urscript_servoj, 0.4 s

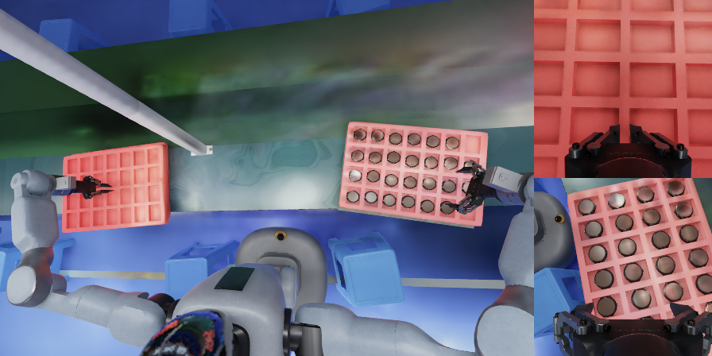R joints -78 -32 6 68 59 19 -70, 360 -619 225, 8 24 -97, 94 -34 0, 102. L joints -35 -8 80 -54 -18 -24 81, 364 663 97, 2 -21 -98, -99 -11 0, 14. Camera 284 -203 1148, 12 17 -98, 2 -99 -17
servoj([-1.3564, -0.5626, 0.1126, 1.1904, 1.0279, 0.3352, -1.2279]) # right
rq_move(2) # right
servoj([-0.6032, -0.1376, 1.3924, -0.9397, -0.3105, -0.4205, 1.4156]) # left
rq_move(220) # left

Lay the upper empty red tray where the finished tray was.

rq_move(0) # right
servoj([-0.6080, -0.1355, 1.3891, -0.9428, -0.3082, -0.4182, 1.4166]) # left
rq_move(255) # left
